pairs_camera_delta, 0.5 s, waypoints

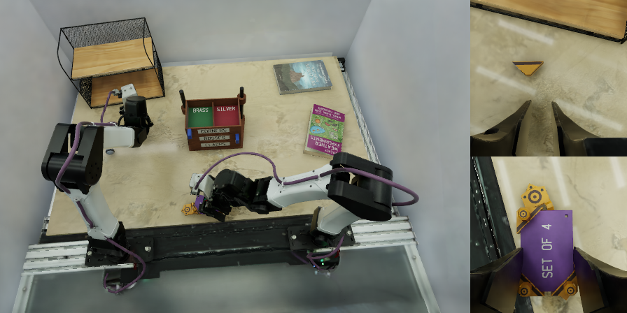R -80 151 883, -75 18 64, 18 -87 46, 60. L -357 -137 1042, -37 -43 82, 89 -40 19, 24. Camera 902, -1 -47 -88

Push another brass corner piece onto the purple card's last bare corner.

R: grip=-41 | L: position x=-16 y=-7 z=+11 rotation rx=+4.4 ry=-2.8 rz=+1.1
